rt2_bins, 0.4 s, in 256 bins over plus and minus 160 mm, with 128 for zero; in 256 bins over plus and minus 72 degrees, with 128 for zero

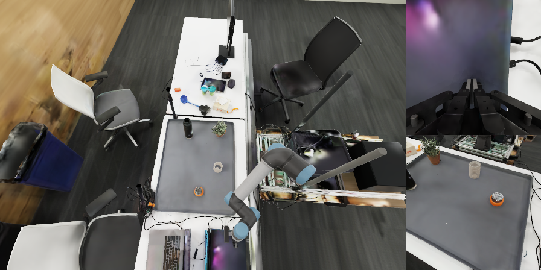R 309 605 78, 0 18 -98, 0 -98 -18, 1. Camera 519 569 1502, 3 -45 -89, -100 -7 0

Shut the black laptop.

0 128 128 125 128 128 128 254
